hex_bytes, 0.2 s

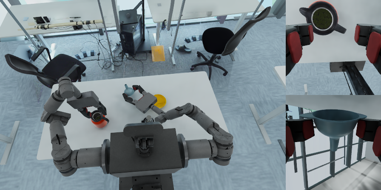R -155 1310 824, -71 20 68, -69 1 -72, 79. L -382 1165 520, 14 99 1, 99 -14 9, 106. Camera 1395, -2 86 51, 100 2 0

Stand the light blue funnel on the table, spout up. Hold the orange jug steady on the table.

7FE7FB7FF8008008006097FE81A8047FB7F980B00A
